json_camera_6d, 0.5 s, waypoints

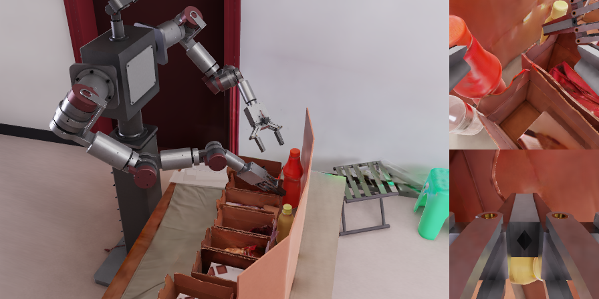R 225 170 1875, 76 49 43, 60 -28 -74, 0. L 200 -2 1935, 40 90 -17, -85 30 -45, 82. Camera 1393, 0 -83 -56
{"right": {"position": [0.225, 0.170, 1.875], "rotation": [0.241, -0.826, 0.510, 0.605, -0.283, -0.744], "gripper": 0.000}, "left": {"position": [0.200, -0.002, 1.935], "rotation": [0.350, -0.324, -0.879, -0.845, 0.296, -0.445], "gripper": 0.082}}

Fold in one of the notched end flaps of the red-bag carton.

{"right": {"position": [0.204, 0.179, 1.900], "rotation": [0.249, -0.754, 0.607, 0.615, -0.361, -0.701], "gripper": 0.000}, "left": {"position": [0.200, -0.002, 1.935], "rotation": [0.348, -0.323, -0.880, -0.846, 0.297, -0.443], "gripper": 0.082}}
